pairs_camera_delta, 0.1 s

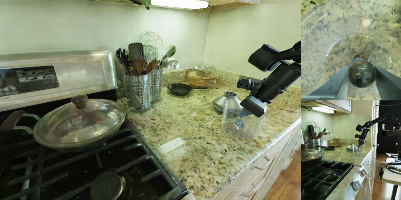R 340 47 502, -26 71 66, 72 -31 62, 24. Camera 352, -1 -90 -44

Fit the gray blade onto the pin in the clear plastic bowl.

position x=-1 y=+5 z=+3 rotation rx=+0.0 ry=+0.4 rz=-0.2 grip=-6
